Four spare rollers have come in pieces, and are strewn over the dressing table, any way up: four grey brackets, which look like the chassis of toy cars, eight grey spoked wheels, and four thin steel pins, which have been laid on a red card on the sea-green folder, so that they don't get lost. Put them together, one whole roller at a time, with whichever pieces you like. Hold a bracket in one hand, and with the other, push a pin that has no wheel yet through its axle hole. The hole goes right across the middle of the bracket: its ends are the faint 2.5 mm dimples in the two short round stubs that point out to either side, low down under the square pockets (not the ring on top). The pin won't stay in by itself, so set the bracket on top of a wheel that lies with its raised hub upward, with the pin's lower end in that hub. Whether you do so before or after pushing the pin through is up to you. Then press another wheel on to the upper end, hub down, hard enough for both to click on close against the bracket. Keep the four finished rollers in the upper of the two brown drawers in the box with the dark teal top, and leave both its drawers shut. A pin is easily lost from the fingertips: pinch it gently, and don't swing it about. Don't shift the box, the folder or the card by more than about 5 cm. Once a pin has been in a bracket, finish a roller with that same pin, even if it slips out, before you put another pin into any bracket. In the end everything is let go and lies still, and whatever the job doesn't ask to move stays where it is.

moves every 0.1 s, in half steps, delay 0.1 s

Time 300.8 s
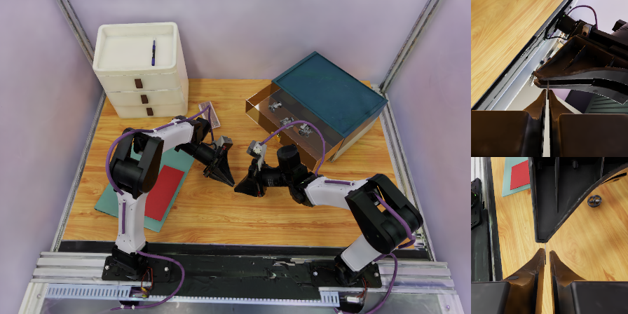C560 R497718349406532515528542586029 L496716351582539458551417522001

hold
hold
hold
hold
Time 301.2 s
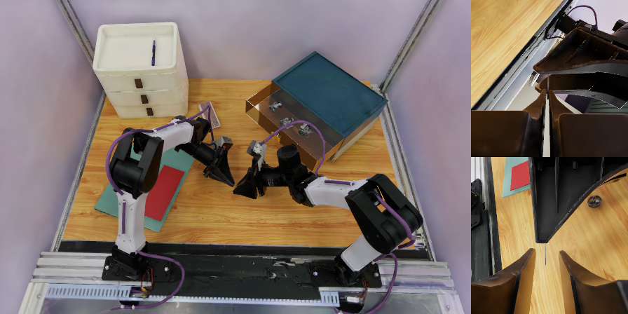C560 R496717349406531515528542586030 L496716351582539458551417522001

hold
hold
hold
R501504497
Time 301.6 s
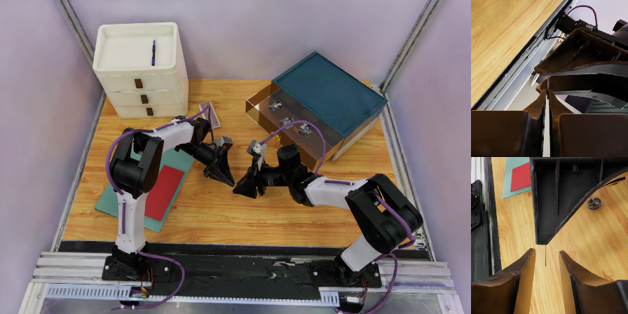C560 R496717349406531515527542587030 L496716351582539458551417522001

R501504496
R501504496
R499504498
R501504497
R501504497
R501504497
R502504499
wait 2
L478492510
L458482521
R531508498499514492532 L452482527499492511500
R561512498502528487532 L457488530500484523500
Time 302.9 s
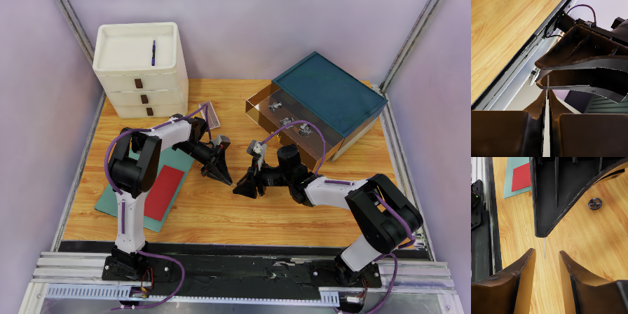C560 R496717349406531515527542587039 L493713354583539460550417523001

R560512496501528485523 L475502513498488524500
R575508502502536482500 L482502508497484533500
R581510508504542480500 L484504514498480537500
R574520506500536481500 L486512513497480533500
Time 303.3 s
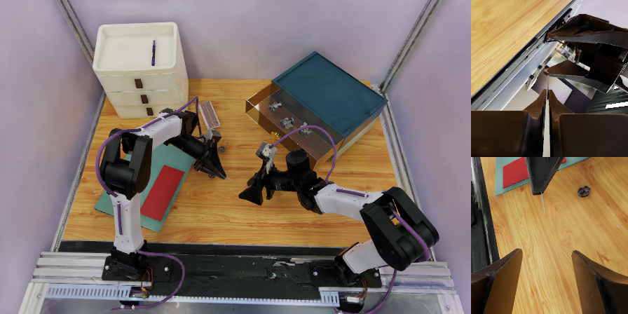C560 R505717348411535528541539582061 L489712356581548466557423528001

R582524505498540477500 L482514521498476537500
R587526506498544475500 L481516526497472541500
R577530501497538478500 L483518523498478537500
R587528500498542477500 L481516526499474539500
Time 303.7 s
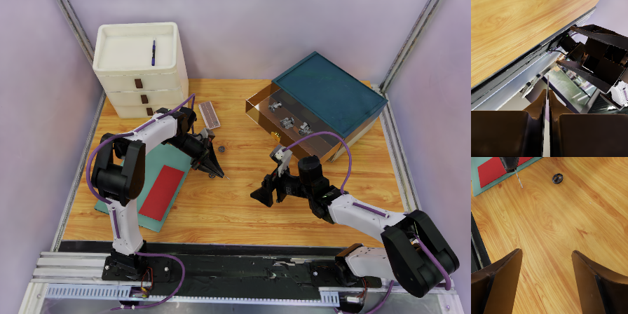C560 R516717348419541543557535574061 L487712357576559473565433535001

R592530502498544475500 L479516526499472540500
R580532500497538478500 L481516524499476534500
R589530499496542476500 L479514524500474538500
R595534499495546474500 L478514527499470540500
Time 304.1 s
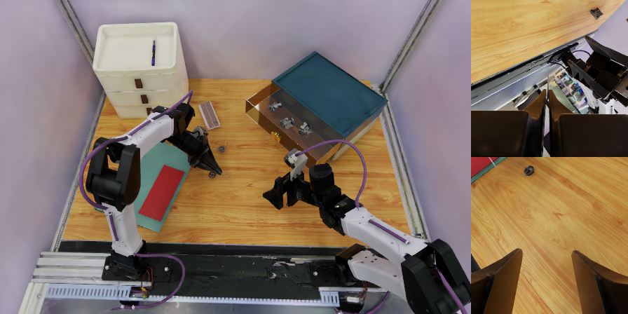C560 R525717348430545556570529565061 L486712360570569480570442543001

R583534497492538477500 L481516524500476536500
R592534496494542477500 L481512526500474538500
R598536496493546475500 L479510526502472542500
R583536495493540479500 L483508525502476535500
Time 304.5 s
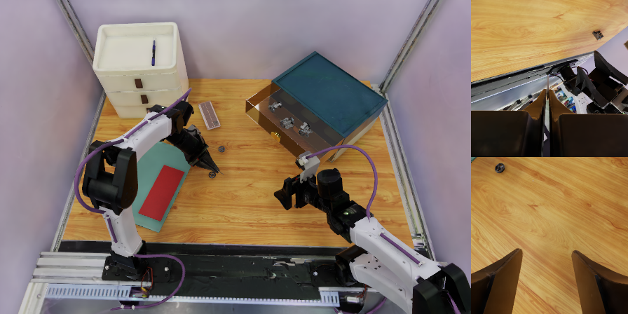C560 R536719348445549567583523551061 L482713362560579486572454553001

R590534492492542477500 L484502527502474537500
R599534493492546475500 L484498527502472542500
R586534491493540479500 L486500522502478535500
R578532492495536480500 L483498523501476540500
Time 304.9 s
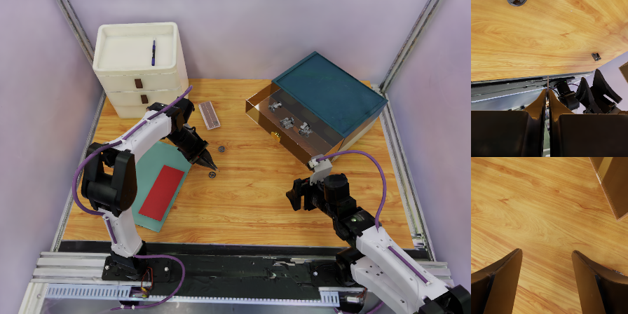C560 R547720348461552576592516536061 L481713365549587492571465561001

R569534491493532481500 L478500522500472544500
R571534490493532481500 L475500526500468549500
R573532492493534481500 L473502526501464552500
R556528491495526485500 L475508519500472542500
